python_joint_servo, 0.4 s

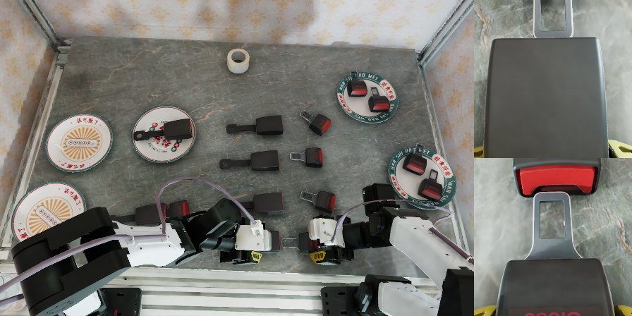R joints -4 73 20 -40 -44 -94, 134 -196 25, 0 70 -71, 100 -2 -2, 53. L joints -57 103 34 23 21 22, 136 -60 13, 1 -75 -67, -100 -1 0, 48. Camera 3 8 839, 40 -2 -92, -1 -100 2
right.servo_j([-0.075, 1.279, 0.343, -0.696, -0.774, -1.646])
right.gripper.move(0.053)
left.servo_j([-1.000, 1.795, 0.594, 0.410, 0.370, 0.381])
left.gripper.move(0.048)

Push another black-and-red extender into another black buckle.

right.servo_j([-0.049, 1.277, 0.326, -0.634, -0.783, -1.613])
right.gripper.move(0.012)
left.gripper.move(0.005)
